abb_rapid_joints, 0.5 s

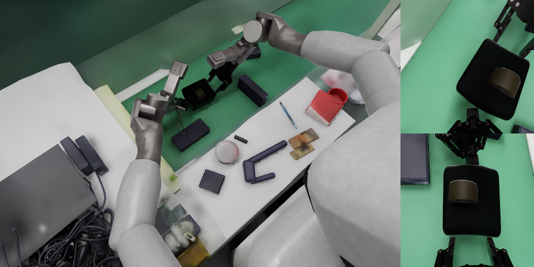R joints 74 45 -93 -51 29 -5 60, 562 -264 68, 18 49 -85, 98 -9 16, 49. L joints -57 2 63 -49 -26 38 -30, 579 -123 62, 31 -61 -73, -90 -44 -1, 0. Camera 112 167 841, 36 -29 -89, -63 -78 0
T_ROB_R: MoveAbsJ [74.1,44.6,-92.6,-50.7,29.4,-5.4,59.9], vmax, fine, tool0;
T_ROB_R: g_MoveTo 48.6;
T_ROB_L: MoveAbsJ [-56.9,1.5,63.4,-49.4,-26.2,37.6,-29.8], vmax, fine, tool0;
T_ROB_L: g_MoveTo 0.0;

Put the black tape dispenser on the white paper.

T_ROB_R: MoveAbsJ [75.4,51.7,-92.1,-61.4,29.9,-2.9,59.5], vmax, fine, tool0;
T_ROB_R: g_MoveTo 49.6;
T_ROB_L: MoveAbsJ [-55.0,3.7,63.2,-60.1,-29.7,42.7,-25.0], vmax, fine, tool0;
